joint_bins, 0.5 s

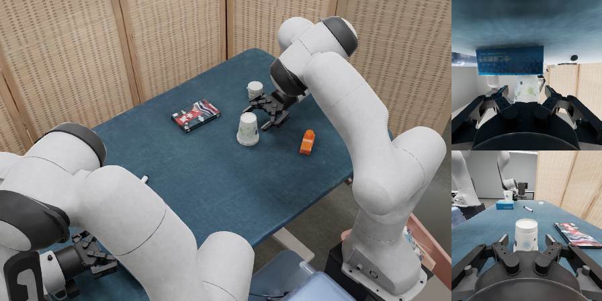R joints 7 59 -43 -99 84 66 154, 540 -293 63, 1 96 -29, 100 0 3, 85. L joints 34 36 3 -127 -53 85 -58, 375 273 88, -2 -99 -12, 100 -2 0, 85. Camera -332 454 1088, 57 -41 -71, -59 -80 -1

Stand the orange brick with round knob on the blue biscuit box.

152 100 100 116 104 141 143 255 136 120 136 141 141 111 118 255
